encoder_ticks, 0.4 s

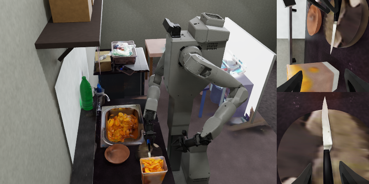R joints -23 -7 79 84 -15 -39 14, 299 332 73, 5 68 -73, 100 -8 -1, 39. L joints -59 -1 40 -116 -61 -45 8, 151 456 168, 87 -18 -46, -48 -10 -87, 63. Camera 509 1586 1419, -8 -82 -56, -100 10 0
1781,1964,2944,3009,1879,1603,2203,39,1378,2041,2503,722,1352,1535,2137,63

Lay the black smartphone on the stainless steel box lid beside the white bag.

1824,1921,2860,3085,1809,1614,2123,90,1378,2041,2503,722,1352,1535,2137,63
